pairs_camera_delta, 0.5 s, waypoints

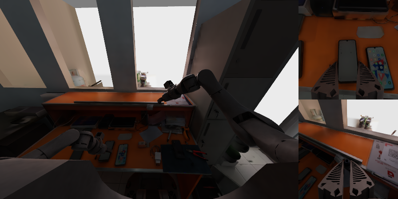R 94 12 745, -37 29 88, 87 -22 44, 24. L -357 433 699, -3 66 75, 100 -3 6, 80. Base. Camera 735, 0 -89 -46

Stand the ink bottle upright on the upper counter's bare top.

R: position x=-44 y=-52 z=+112 rotation rx=-0.4 ry=+8.4 rz=+3.9 grip=-7 | L: position x=-1 y=+0 z=+0 rotation rx=+0.0 ry=-0.1 rz=+0.2 grip=-7 | base forward=+0 left=+0 turn_left=+0.0
